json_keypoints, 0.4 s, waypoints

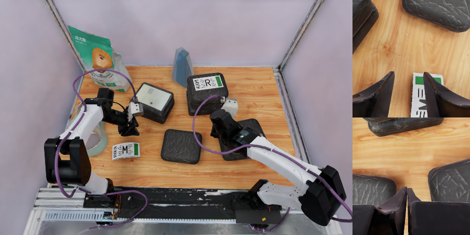R 276 -142 143, 77 7 -63, -4 -99 -15, 0. L 277 197 116, 10 -74 -66, -98 -21 8, 42. Camera -156 6 947, 51 2 -86, 2 -100 -1
{"right": {"points": [183.0, -150.7, 218.3, 276.2, -132.4, 144.2, 275.5, -152.2, 141.2]}, "left": {"points": [264.6, 286.5, 195.7, 246.4, 191.0, 118.8, 307.0, 203.8, 113.8]}}

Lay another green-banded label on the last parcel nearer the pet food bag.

{"right": {"points": [125.2, -128.7, 158.5, 223.1, -119.8, 88.9, 220.5, -139.4, 85.6]}, "left": {"points": [211.7, 336.8, 163.9, 170.6, 244.7, 80.4, 274.3, 259.4, 78.9]}}
